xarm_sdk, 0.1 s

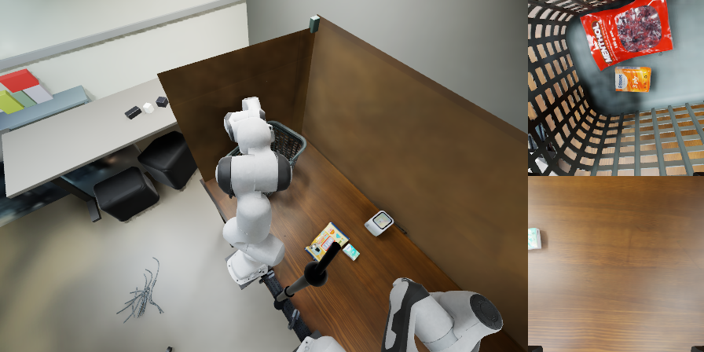R 333 -246 348, 1 -1 -100, 2 -100 1, 78. L 279 634 312, -12 -41 -91, 99 2 -14, 78. Camera -80 52 1201, 29 43 -85, 83 -56 0
right.set_servo_cartesian([332.7, -246.0, 347.7, 179.5, -0.3, 1.2])
right.set_gripper_position(850)
left.set_servo_cartesian([278.8, 633.6, 312.1, -171.5, 23.8, 94.4])
left.set_gripper_position(850)

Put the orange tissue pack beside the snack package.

left.set_servo_cartesian([289.0, 645.8, 266.9, -173.7, 24.2, 92.5])
